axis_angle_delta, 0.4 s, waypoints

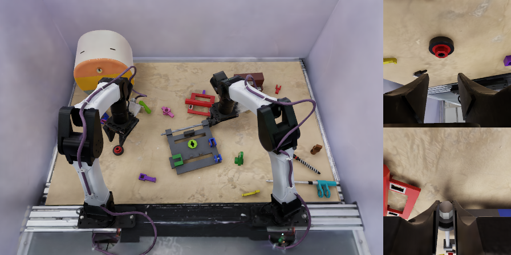R 389 -94 35, 7 0 -100, -96 -27 -7, 18. L 282 296 72, -20 10 -97, -45 -89 0, 42. Camera -162 13 966, 49 -1 -87, -1 -100 0

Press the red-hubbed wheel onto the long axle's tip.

right position: 0.0 0.0 0.0; gripper: 0.0
left position: -0.3 0.4 0.0; rotation: 0.33 0.90 -0.27 1.6; gripper: 4.3
